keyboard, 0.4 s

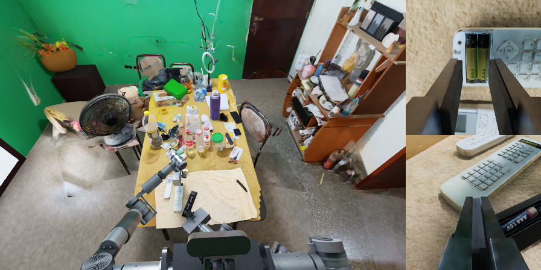R -132 1200 415, -63 44 65, 72 1 69, 0. L -185 1204 627, 0 100 0, -1 0 -100, 16. Camera 1266, -2 75 66, 100 2 0

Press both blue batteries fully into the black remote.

R> f7 s1
